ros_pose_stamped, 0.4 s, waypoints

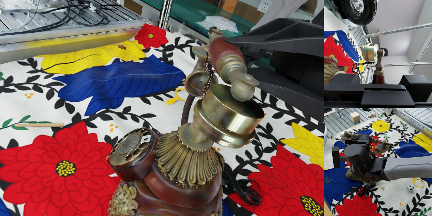R 515 156 272, 90 -43 -12, 5 -18 98, 32. Camera 765 254 369, -65 -46 -60, -69 69 22
pose: {position: {x: 0.5148, y: 0.1564, z: 0.2716}, orientation: {x: 0.661, y: 0.352, z: 0.394, w: 0.533}}
gripper: {position: 0.0320}

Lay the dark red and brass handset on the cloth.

pose: {position: {x: 0.4721, y: 0.1340, z: 0.2901}, orientation: {x: 0.644, y: 0.195, z: 0.553, w: 0.491}}
gripper: {position: 0.0000}
